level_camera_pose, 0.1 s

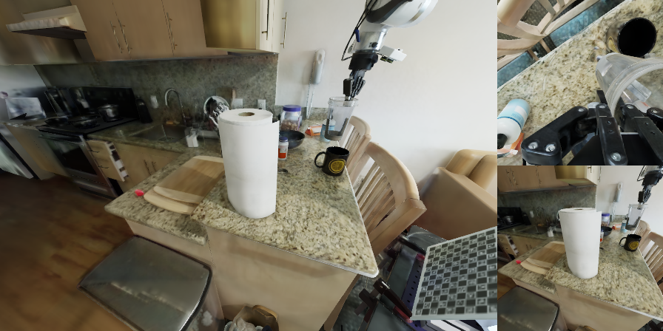R 395 127 678, -7 100 -3, -80 -7 -59, 10. Camera 384, -1 52 85, 100 2 0
R599532419493600497420493441010

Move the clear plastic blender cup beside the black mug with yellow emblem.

R604538430494600495420492440000
